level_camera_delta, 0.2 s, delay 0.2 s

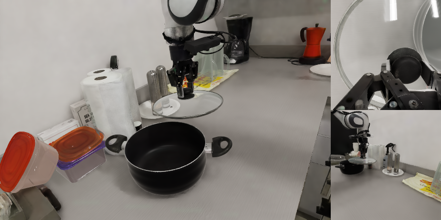R 38 265 651, 3 100 -7, -71 -3 -71, 46. Camera 457, -6 44 89, 99 12 0

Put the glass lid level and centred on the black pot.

R475484449501499497459
